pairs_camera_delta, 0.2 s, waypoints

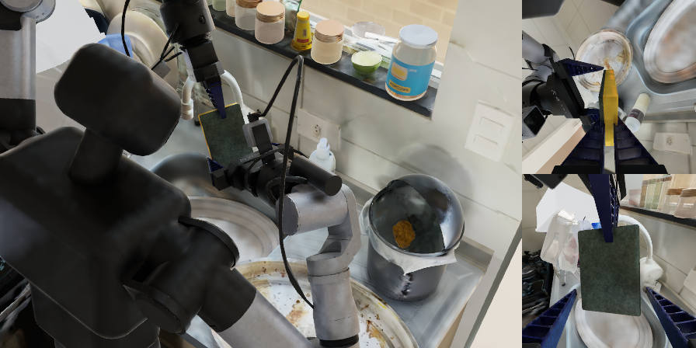R -54 -44 1264, -53 -40 74, 84 -35 41, 102. L -76 -112 1251, 27 93 26, -26 -19 95, 12. Camera 1285, 0 -71 -70

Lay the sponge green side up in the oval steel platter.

R: position x=+1 y=+0 z=-1 rotation rx=+1.7 ry=-0.6 rz=+0.5 grip=-40 | L: position x=+0 y=+0 z=-1 rotation rx=-4.0 ry=-13.6 rz=-3.9 grip=-7
